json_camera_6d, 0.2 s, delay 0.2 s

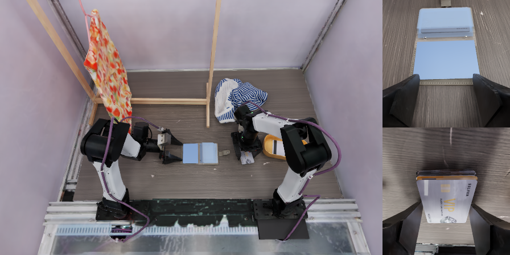R 241 123 1025, 3 49 87, 99 -15 6, 61. L -49 104 1024, 98 9 15, 0 87 -49, 71. Camera 968, -2 -50 -87
{"right": {"position": [0.241, 0.123, 1.025], "rotation": [-0.156, -0.857, 0.492, 0.987, -0.148, 0.056], "gripper": 0.061}, "left": {"position": [-0.049, 0.104, 1.024], "rotation": [0.176, -0.487, -0.856, 0.000, 0.869, -0.494], "gripper": 0.071}}

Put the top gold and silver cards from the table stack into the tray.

{"right": {"position": [0.239, 0.112, 1.006], "rotation": [-0.147, -0.853, 0.500, 0.989, -0.143, 0.047], "gripper": 0.060}, "left": {"position": [-0.050, 0.104, 1.024], "rotation": [0.176, -0.487, -0.855, 0.000, 0.869, -0.495], "gripper": 0.070}}
